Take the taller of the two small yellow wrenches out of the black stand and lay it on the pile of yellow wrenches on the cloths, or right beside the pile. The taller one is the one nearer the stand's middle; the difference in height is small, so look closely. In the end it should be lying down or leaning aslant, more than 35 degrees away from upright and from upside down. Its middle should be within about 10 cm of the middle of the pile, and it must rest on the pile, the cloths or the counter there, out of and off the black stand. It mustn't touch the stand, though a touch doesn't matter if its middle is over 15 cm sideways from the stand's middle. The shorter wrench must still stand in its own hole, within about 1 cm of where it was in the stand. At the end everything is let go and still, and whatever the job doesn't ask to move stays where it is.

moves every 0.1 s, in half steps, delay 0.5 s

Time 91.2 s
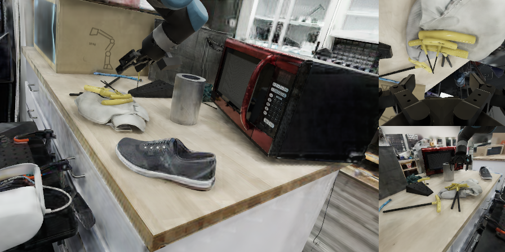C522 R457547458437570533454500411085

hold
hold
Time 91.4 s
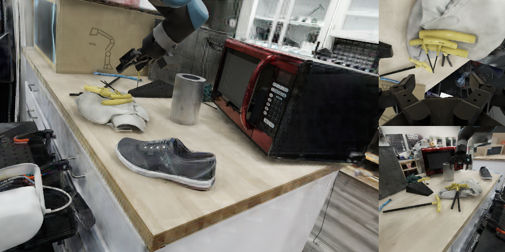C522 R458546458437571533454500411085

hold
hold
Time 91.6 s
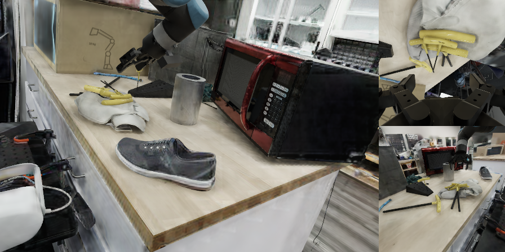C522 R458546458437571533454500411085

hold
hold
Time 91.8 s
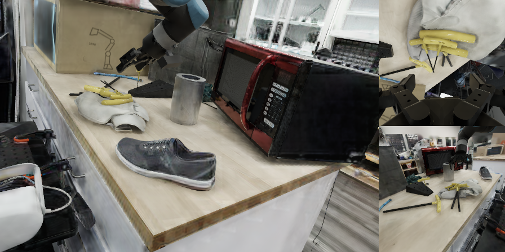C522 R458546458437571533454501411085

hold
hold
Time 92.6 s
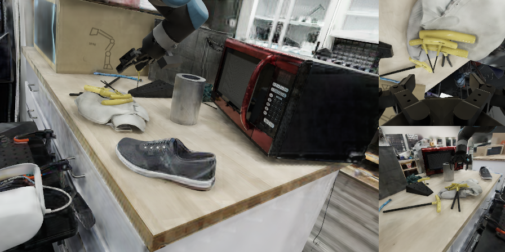C522 R458546458437571533454501411085

done
